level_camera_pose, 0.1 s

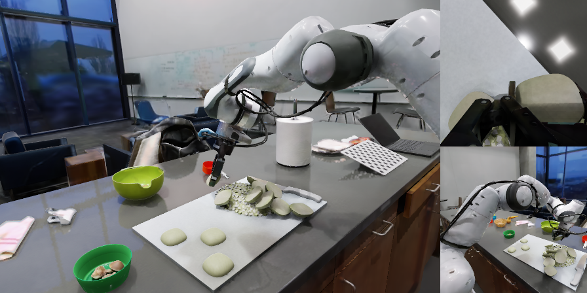R -45 366 882, -36 92 -16, -3 16 99, 62. Camera 429, -1 26 97, 100 4 0
R489591470464592484497516599062

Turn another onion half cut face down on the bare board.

R485578469479597489493510599048
